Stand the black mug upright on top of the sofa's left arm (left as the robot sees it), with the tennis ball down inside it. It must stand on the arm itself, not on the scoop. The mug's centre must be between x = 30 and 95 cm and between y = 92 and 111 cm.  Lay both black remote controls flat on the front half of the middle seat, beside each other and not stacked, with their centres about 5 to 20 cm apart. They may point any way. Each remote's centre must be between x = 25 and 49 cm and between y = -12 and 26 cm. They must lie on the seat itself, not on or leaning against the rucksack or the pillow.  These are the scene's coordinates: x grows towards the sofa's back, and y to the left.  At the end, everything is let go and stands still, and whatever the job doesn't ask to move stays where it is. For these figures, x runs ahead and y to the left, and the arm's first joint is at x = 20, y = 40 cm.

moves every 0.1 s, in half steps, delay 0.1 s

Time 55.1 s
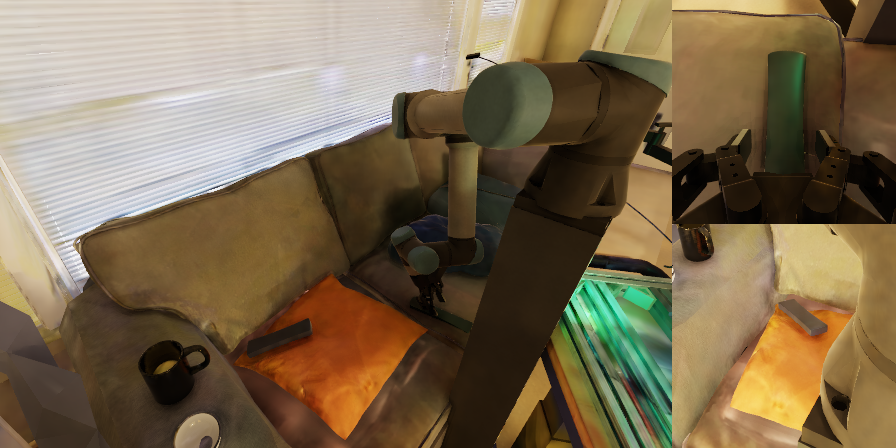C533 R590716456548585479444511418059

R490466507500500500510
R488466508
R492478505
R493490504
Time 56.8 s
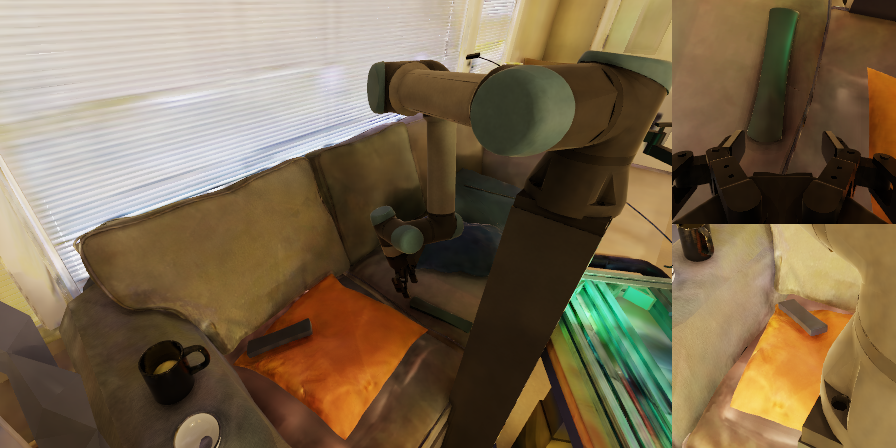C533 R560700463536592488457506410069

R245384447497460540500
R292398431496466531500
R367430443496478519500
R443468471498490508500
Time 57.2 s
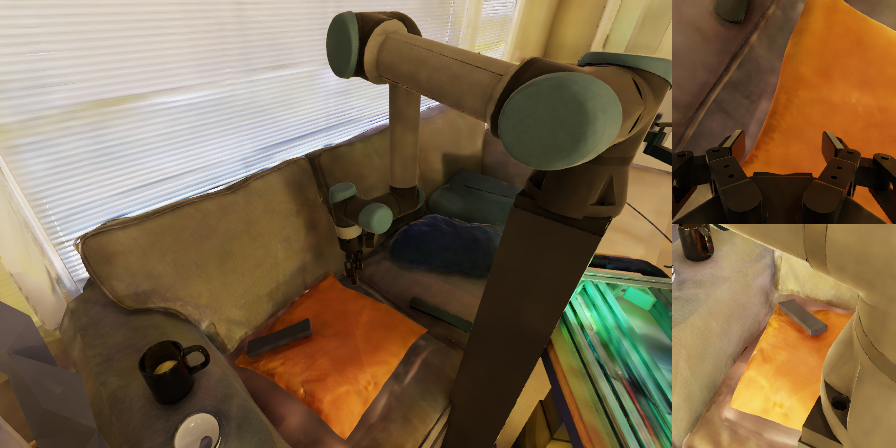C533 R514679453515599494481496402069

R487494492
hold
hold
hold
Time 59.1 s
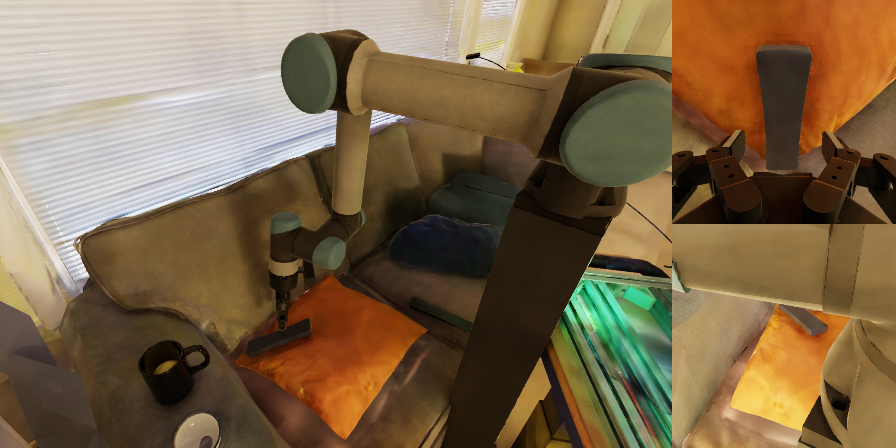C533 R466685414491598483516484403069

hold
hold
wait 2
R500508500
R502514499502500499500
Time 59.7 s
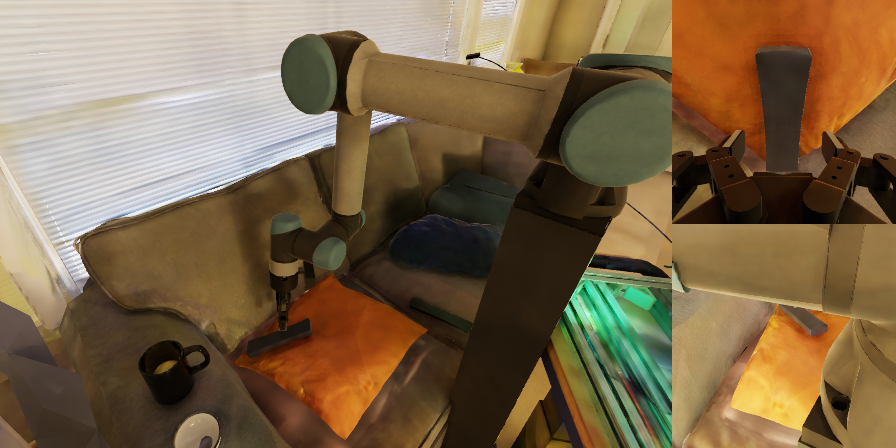C533 R466686414491598483516484403069

R501524497504500499500
R499528496507498500500
R498532494
R497532492
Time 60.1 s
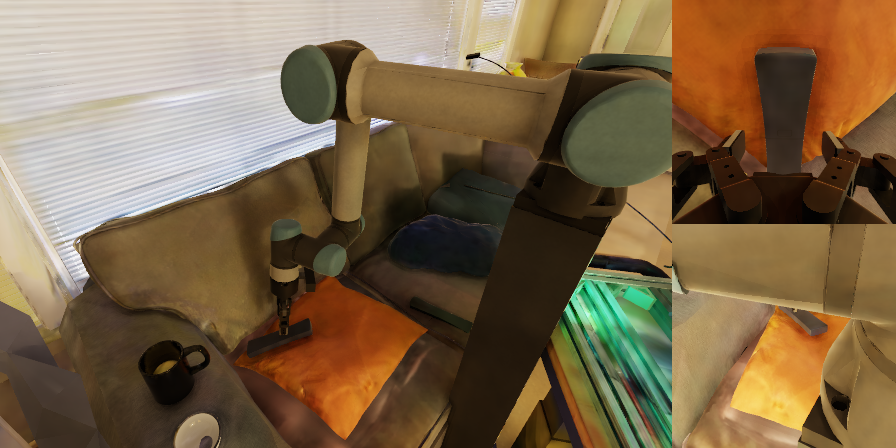C533 R466690414492599485516487402069

R496532493
R496532493
R496526493
R496520493
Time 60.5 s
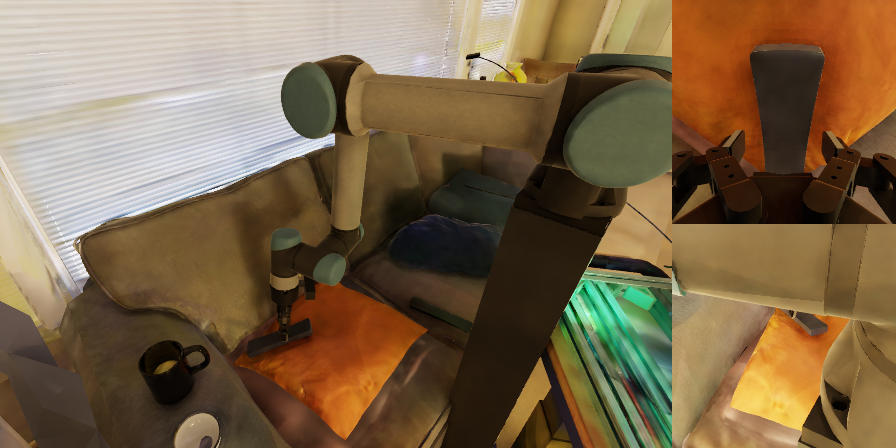C533 R466696413492599486517487402069

R497512495
R498510497
R499506496
R498504497
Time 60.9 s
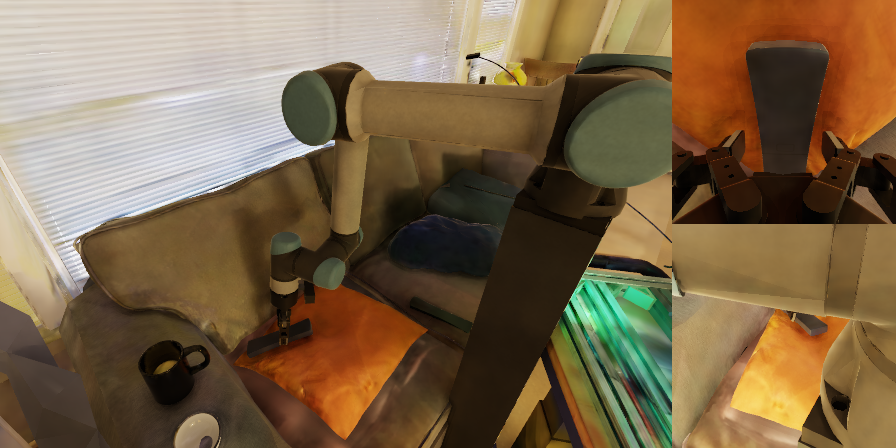C533 R465698413492599486517487402069

hold
R498498497
R499498496500500500460
R499498496500500500460
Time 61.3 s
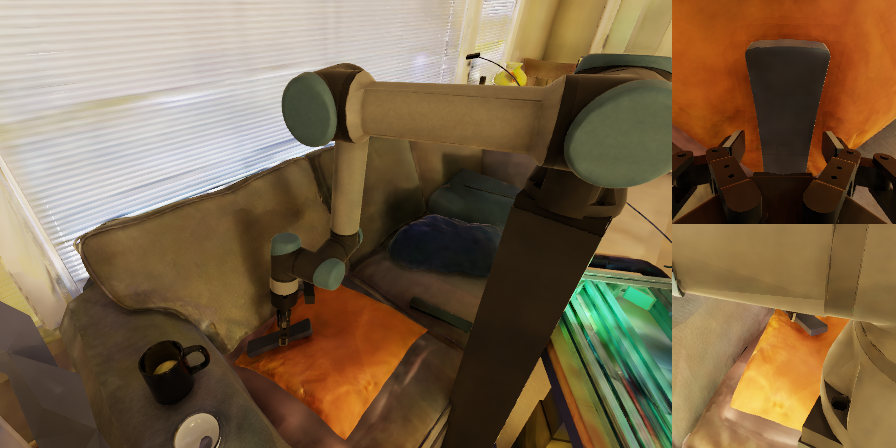C533 R465699413492599486517487402068

R497498499500500500460
R498498501500500500460
R498498501500500500460
R498498501500500500460
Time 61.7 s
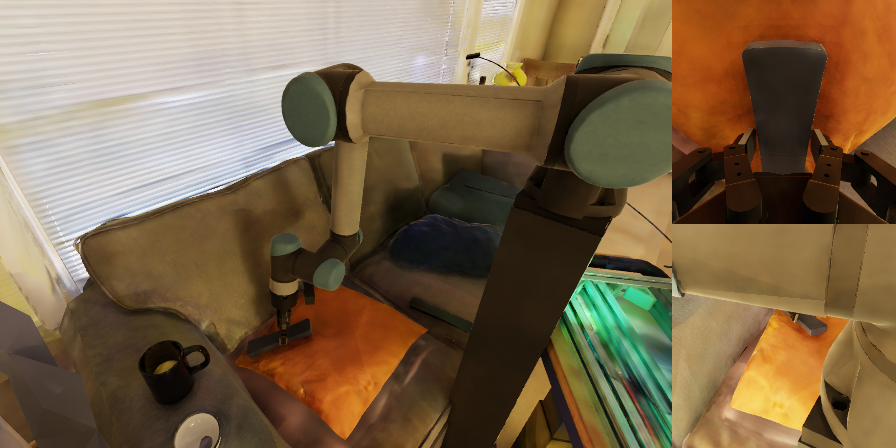C533 R465699412492599486517487402049

R498498501500500500460
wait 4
R498492501
R498486501
R498476501
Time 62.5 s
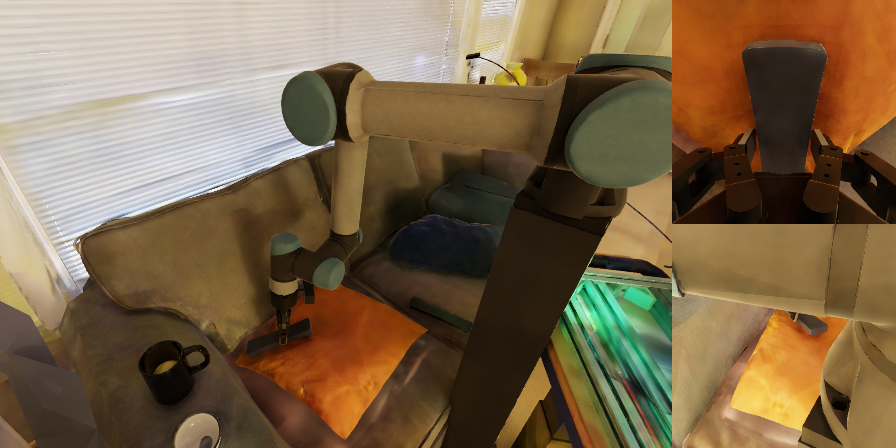C533 R465698412492599486517487402049

R500472500
R500468500
R500468500
R498466501
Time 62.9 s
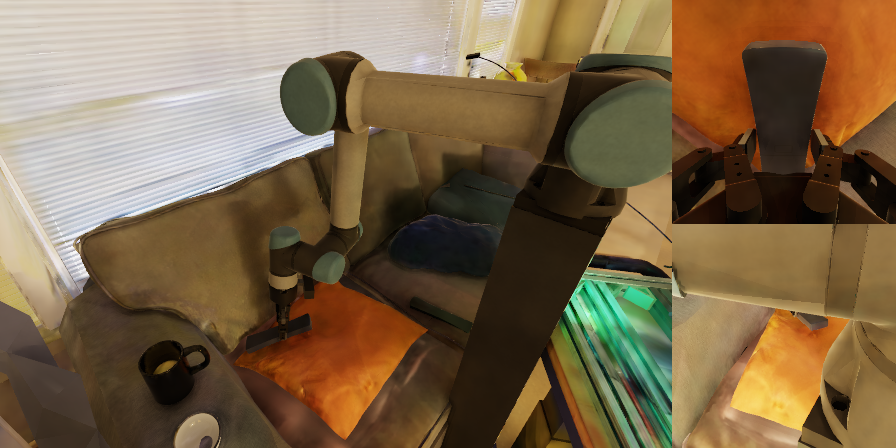C533 R465693412492599486517487402049

R500466500
R500466500
R500468500
R498480501
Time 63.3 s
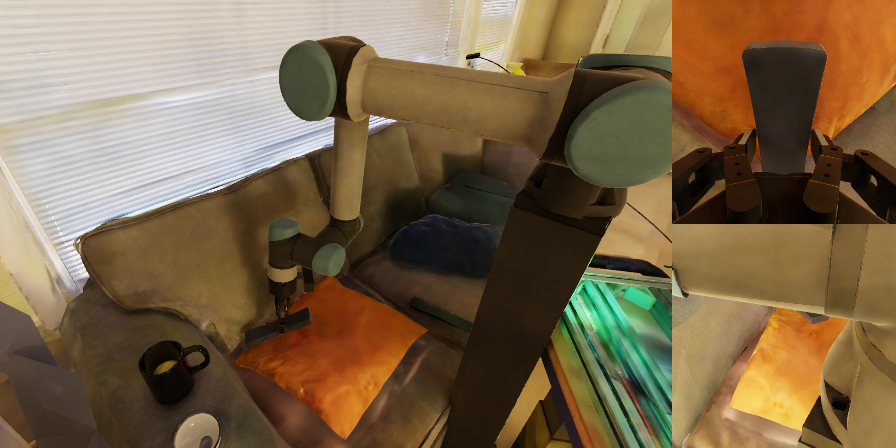C533 R465687412492599486517487402049

R498492501
hold
hold
R510490508500506500490
R540466531502524496490
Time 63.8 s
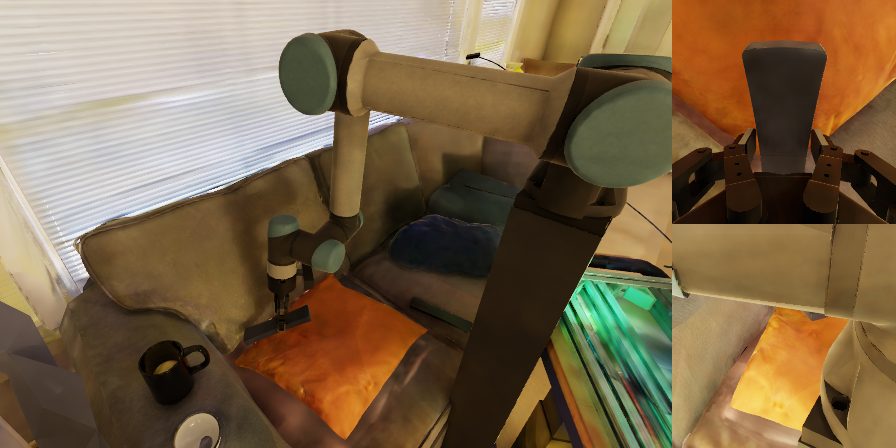C533 R465685412492599486516487402049

R580432560502546492490
R616402579504566488490
R641382580505576485490
R653376570505578485490
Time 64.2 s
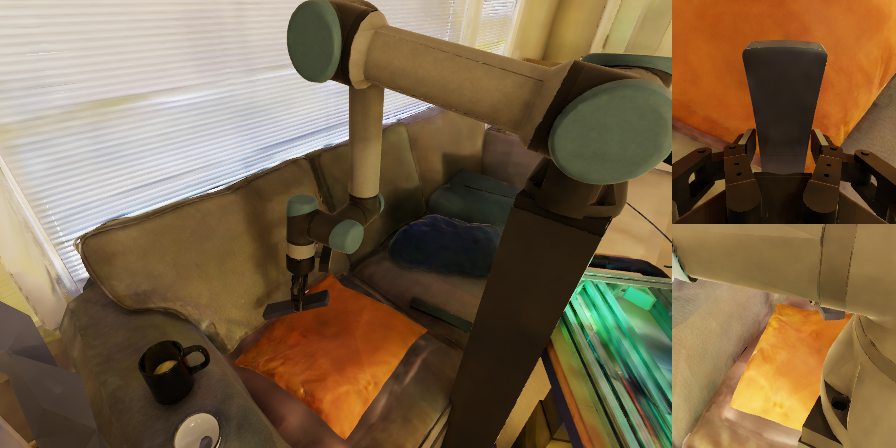C533 R481672422494599489486489402049

R648382551504574488490
R625402533505562490490
R581434518503540493490
R537470509502518496490
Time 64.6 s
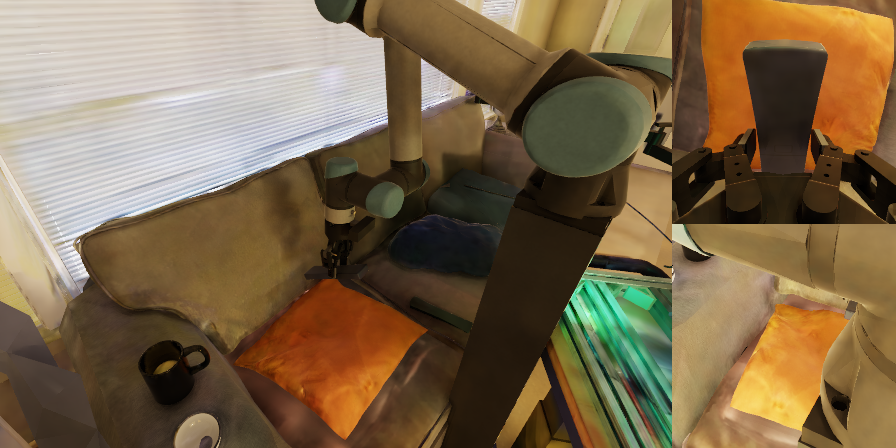C533 R506652431499600494445494417049

R509492503
hold
hold
hold
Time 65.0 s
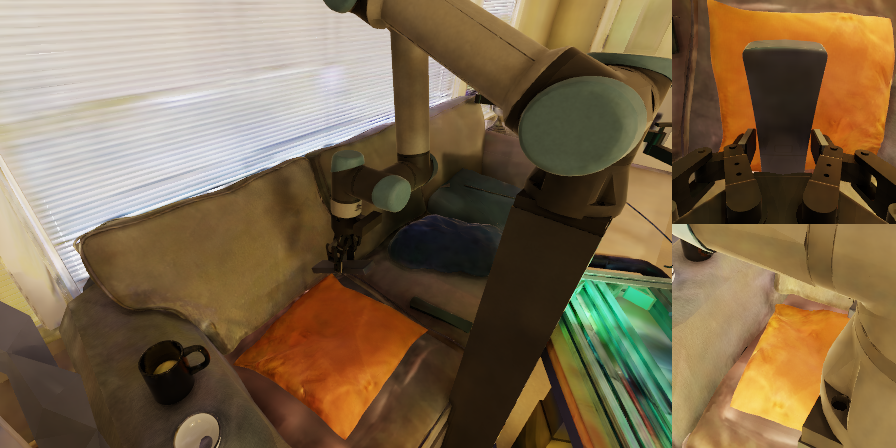C533 R509649431499600495441495420049

R501502502
R504506507499506498490
R510510515501514497490
R516516525501524497490
R522522533501530494490
R526528540503538493490
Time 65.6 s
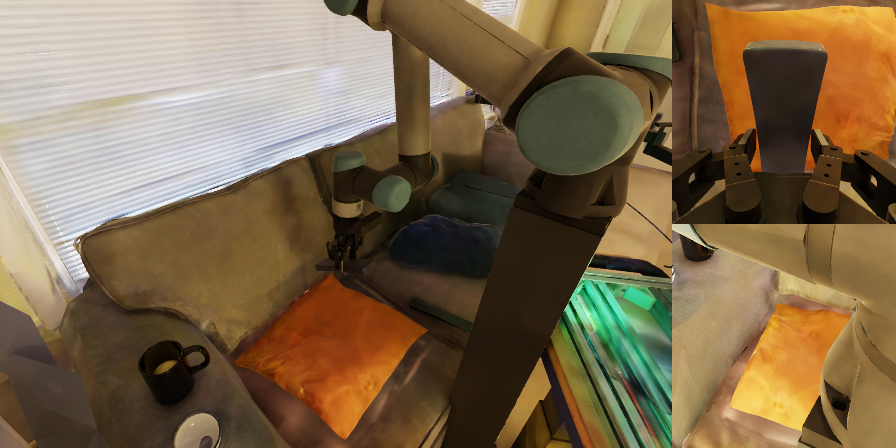C533 R511651435500600495433496426049

R531534544503544491490
R537538550503550491490
R543542555503554491490
R552544557505558490490
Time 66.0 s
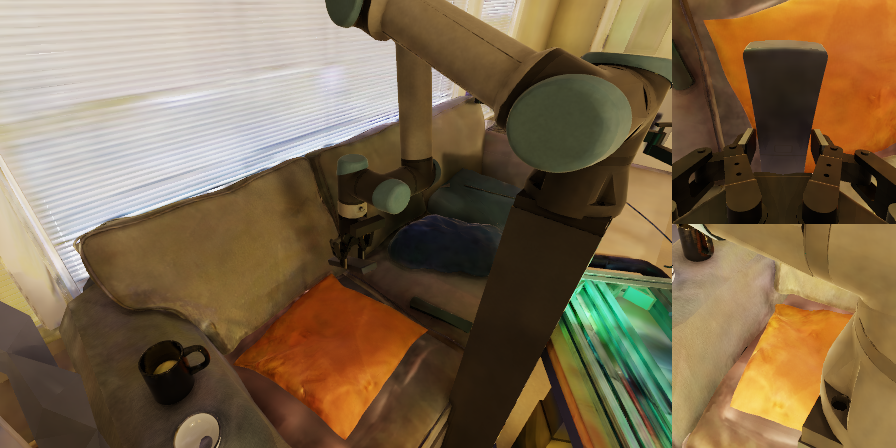C533 R516657443504600497415501448049

R557548558505564490490
R563550559507568488490
R567552559507572488490
R573554557508572487490
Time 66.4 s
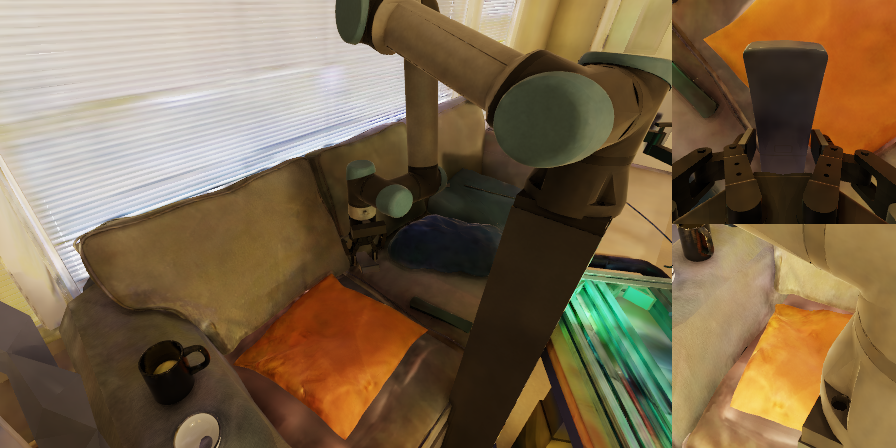C533 R528666456510599498401510492049

R578556557508576487490
R583558553510578486490
R587558548510580486490
R590558542513578487490
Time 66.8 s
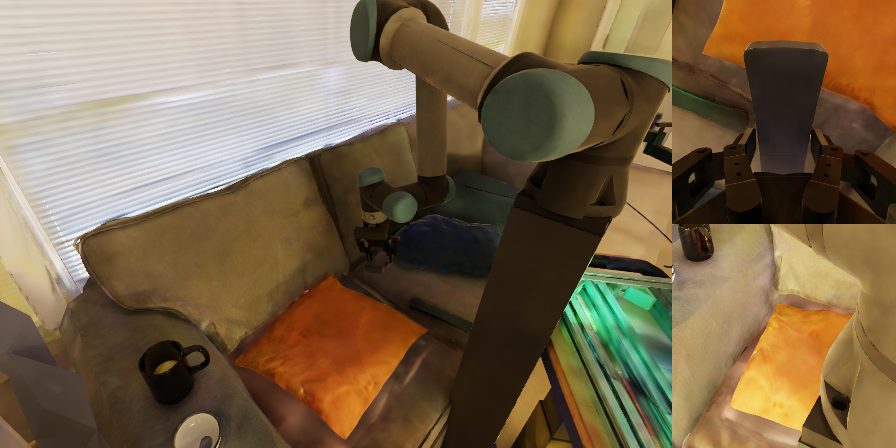C533 R540674465516599498408516535049

R592556538513580487490
R593556532513580487490
R595556529512580485490
R595556521513576484490
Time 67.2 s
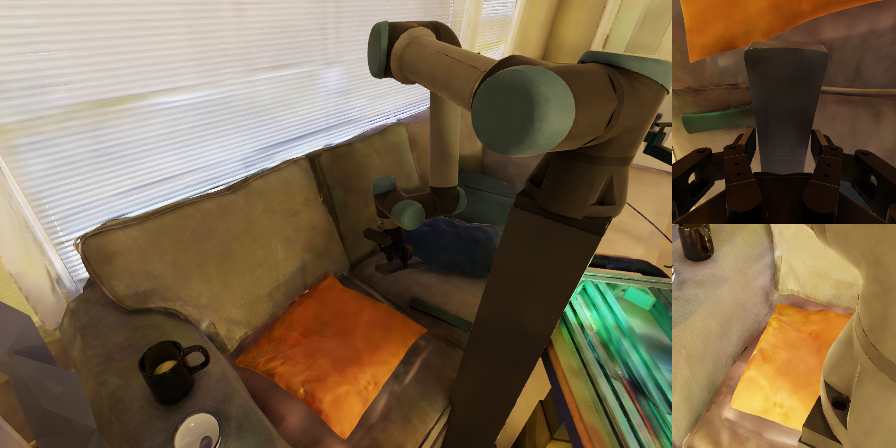C533 R556684473523597497438517577049

R594554515513574484490
R590552510515572486490
R587548505515570486490
R584546500515568486490
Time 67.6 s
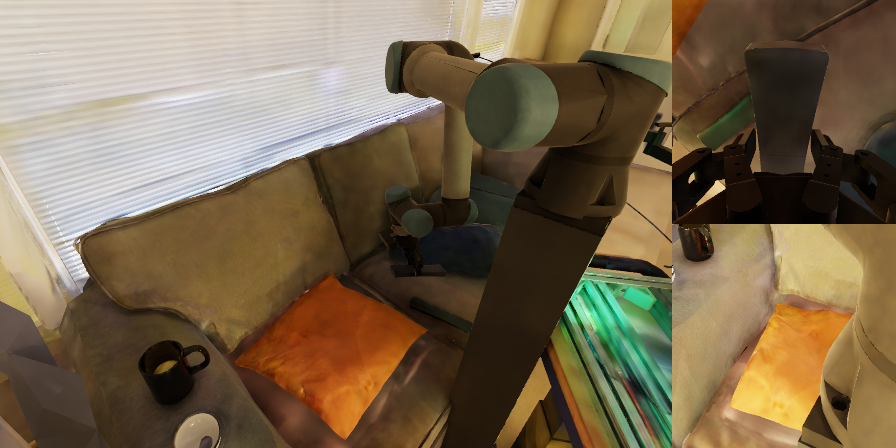C533 R573693477530595493482512598049

R579544496513564484490
R574542492515558486490
R569538488513554487490
R563534487511550488490
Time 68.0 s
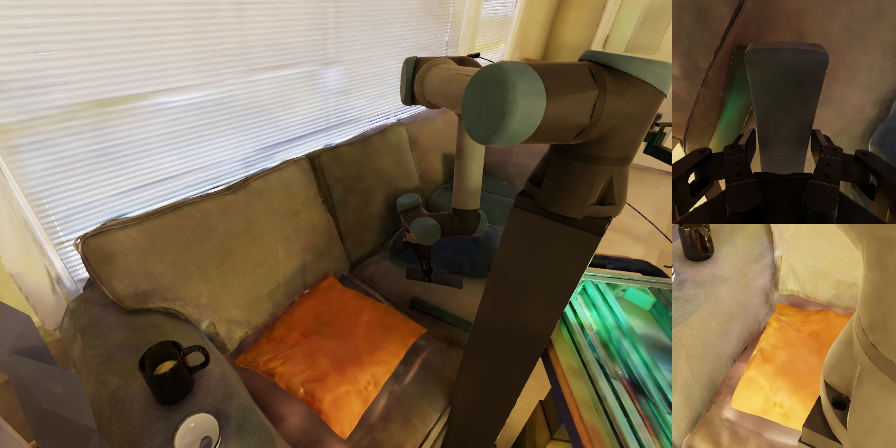C533 R587700477535593490523502597049

R554530488510544489490
R548528485510538489490
R541524485508532490490
R533520488506526491490
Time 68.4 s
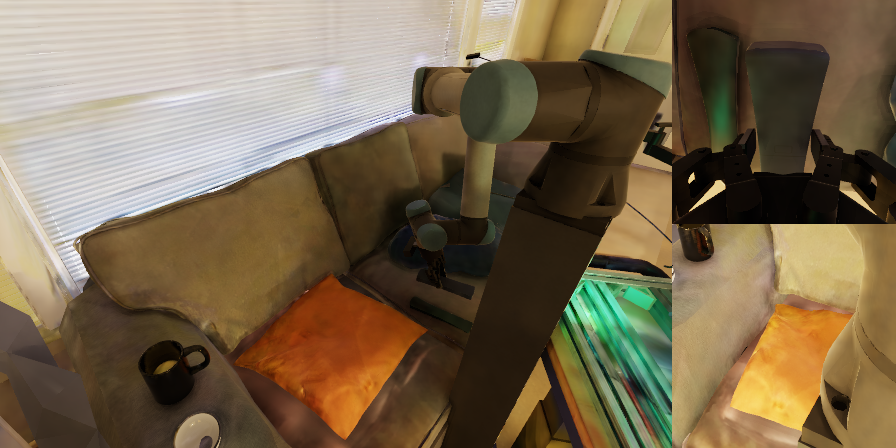C533 R596705476538591486548493587049

R522514490504518495490
R513510491501512497490
R507506493
R503504493
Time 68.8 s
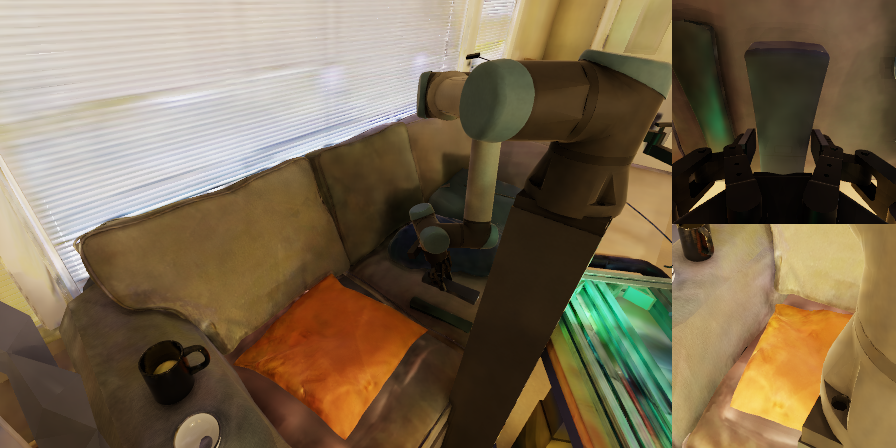C533 R600707475539591484557489581049

R501504494
R501504494
R502502496
hold
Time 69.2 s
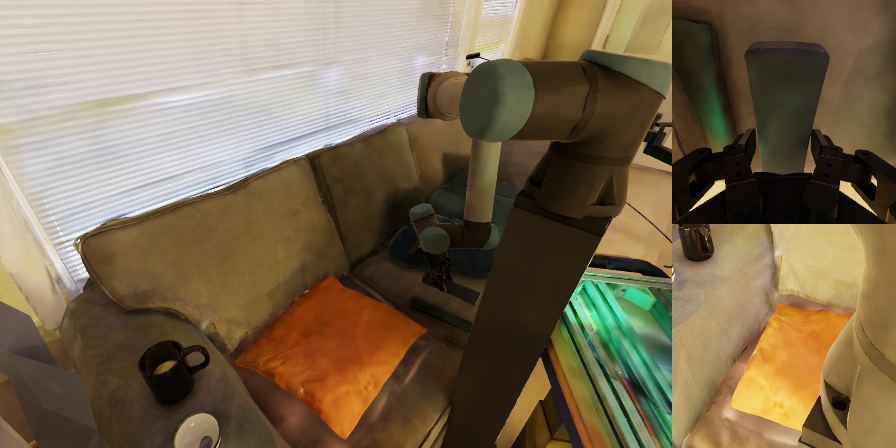C533 R600708474539590484558490581049

hold
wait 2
R500510500
R500518500
R499528498
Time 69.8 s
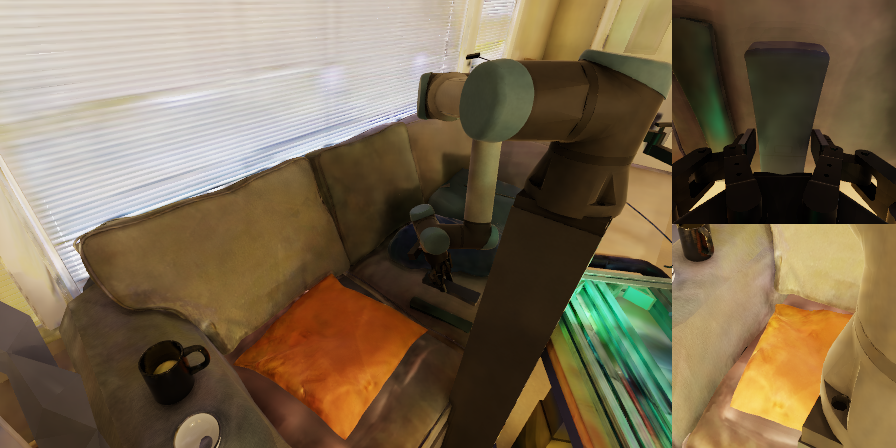C533 R600709474539590483558490581049

R499530498
R500532500
R500532500
R500526500
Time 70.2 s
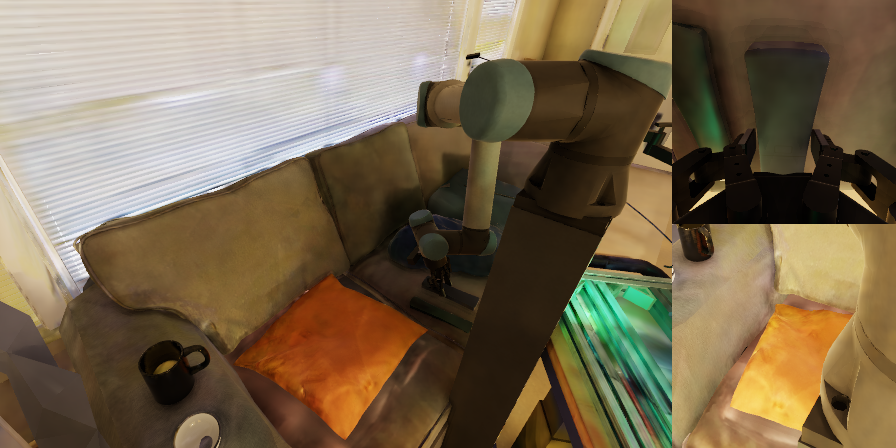C533 R600714474539590483558490581049

R499522498
R500514500
R500510500
R498506501
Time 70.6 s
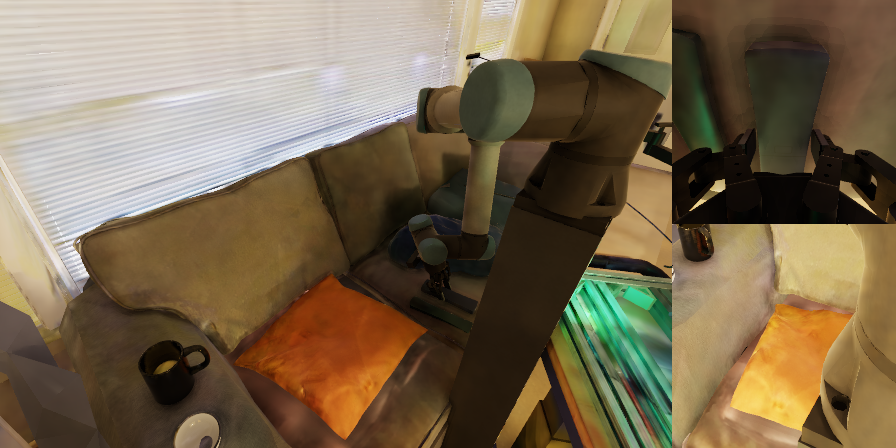C533 R601718474539590483558490581049

R498504501
hold
hold
R500502500500498500514
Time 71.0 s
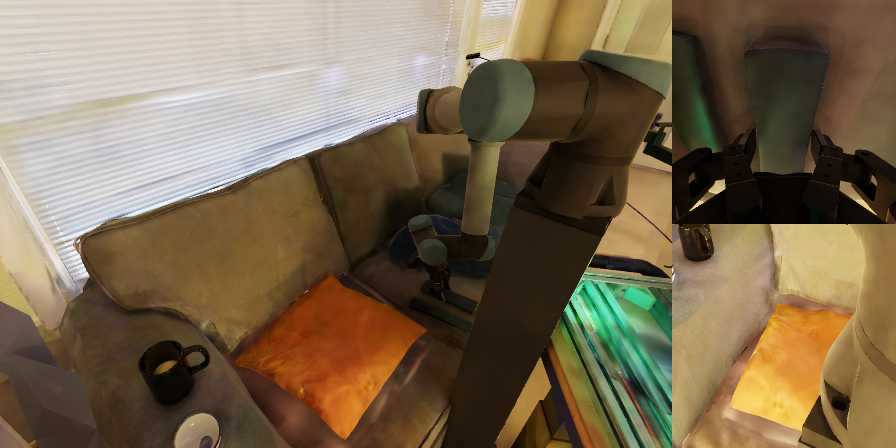C533 R601718474539590483558490581049

R500502500500498500512
R500500500500500500512
R498500501500500500507
hold
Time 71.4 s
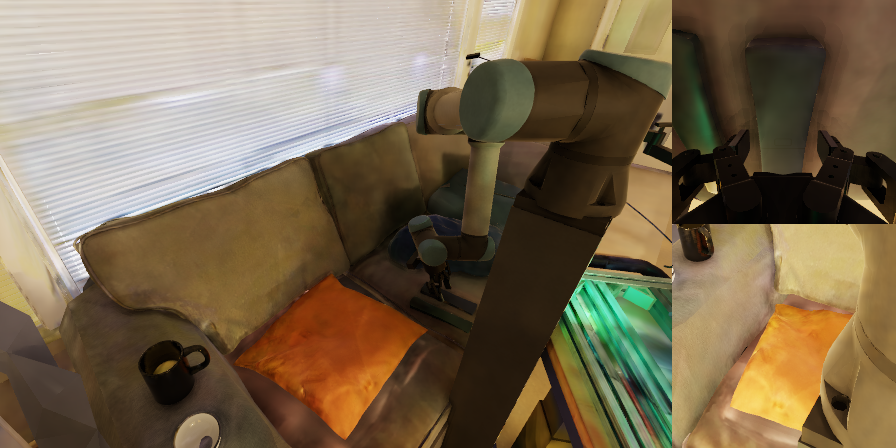C533 R601718474539590483558490581061

hold
hold
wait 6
R498488501
R494476502
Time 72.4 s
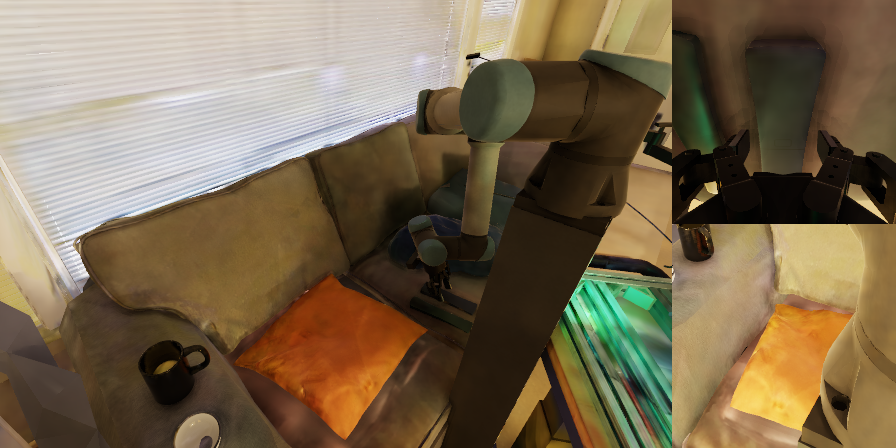C533 R600718474539590483557490581061

R493466504
R492466505
R496478505
R496478505
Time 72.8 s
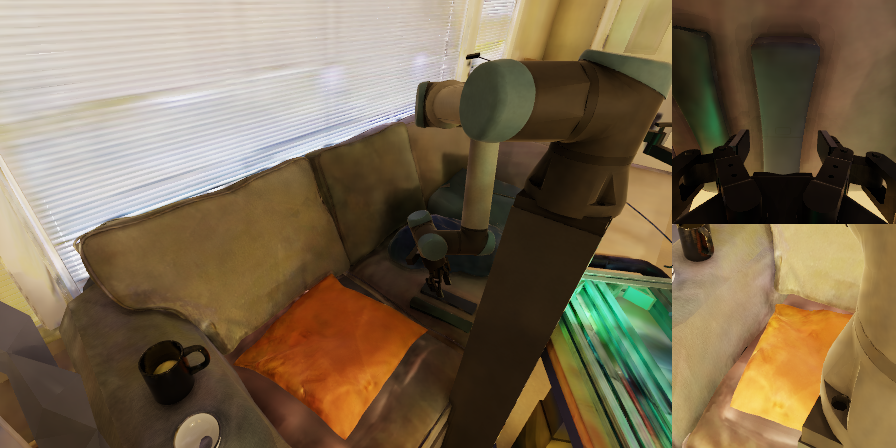C533 R599713474540590483557490581061

R496476505
R492466505
R492466505
R493466507
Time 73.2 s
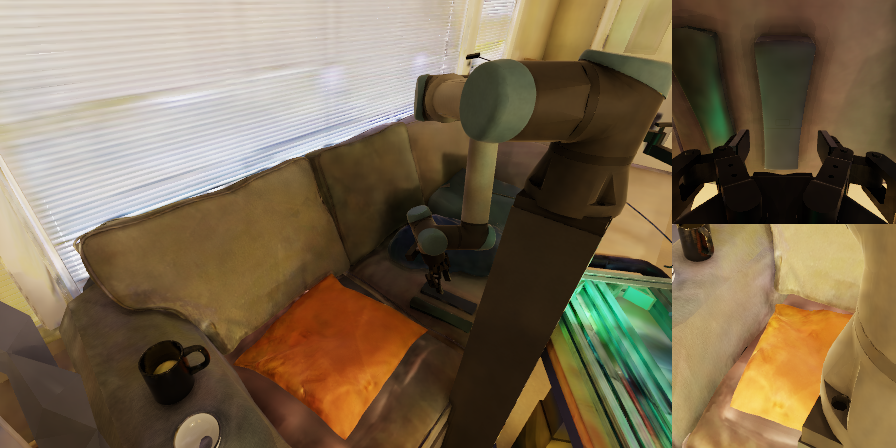C533 R598708474540590483557490581061

R494468506
R493468504
R493466504
R495478503
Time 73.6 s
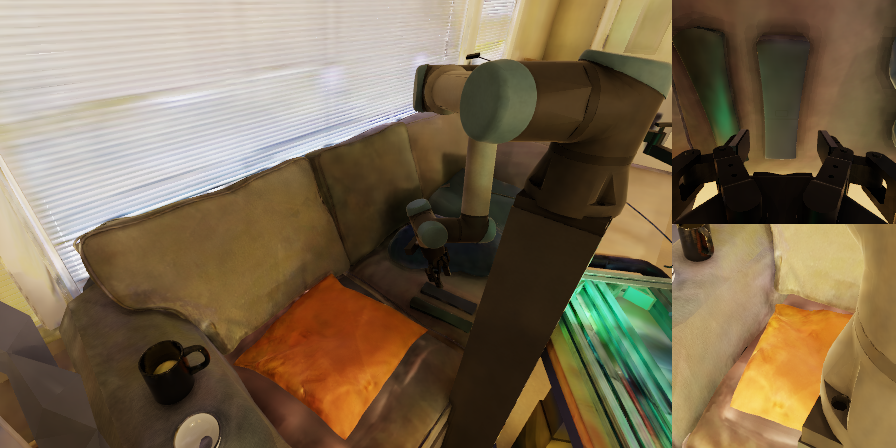C533 R597703475540590483557490581061

R498490504
hold
hold
hold
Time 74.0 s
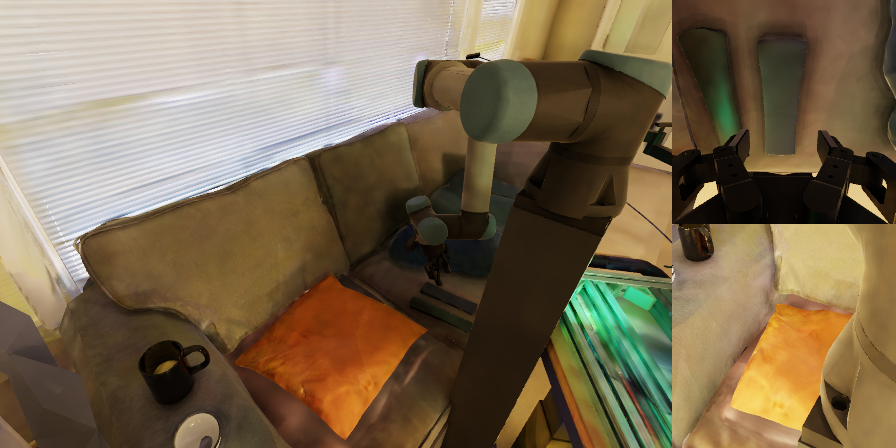C533 R597701475540590484557490581061

hold
hold
hold
hold
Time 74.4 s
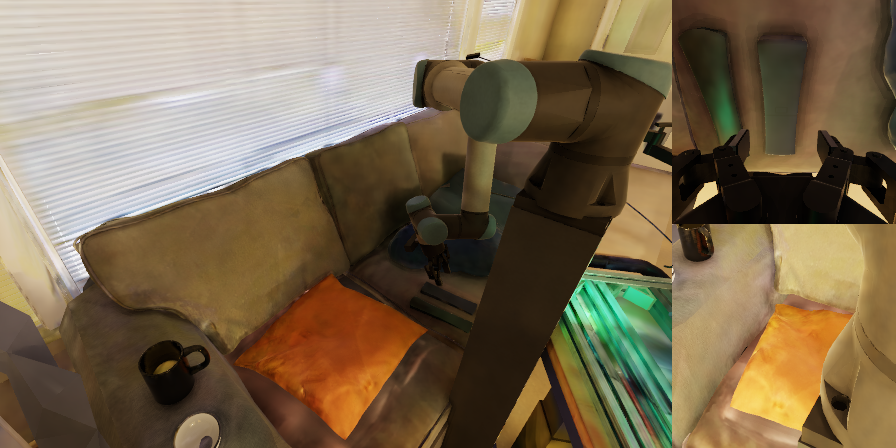C533 R597701475539590483557490581061

hold
hold
hold
hold
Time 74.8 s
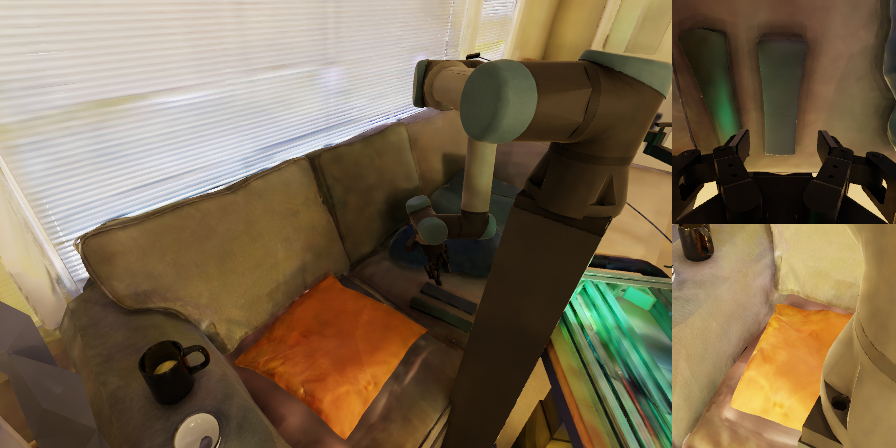C533 R597701475539590483557490581061

hold
hold
hold
hold
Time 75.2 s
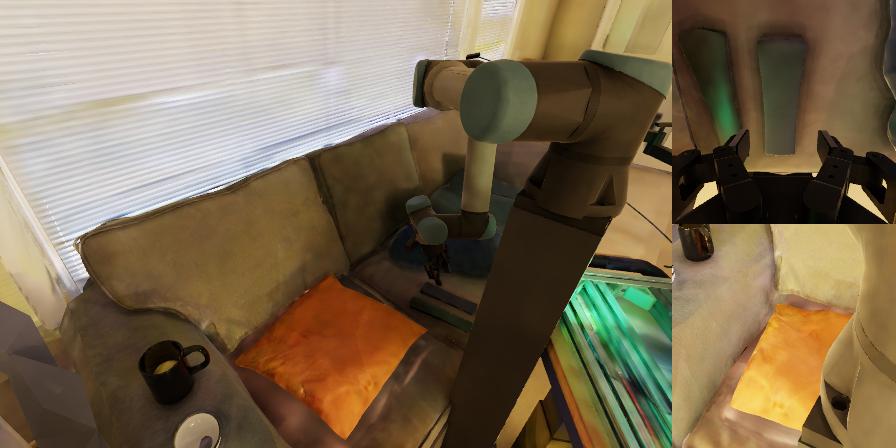C533 R597701476539590483557490581061

done
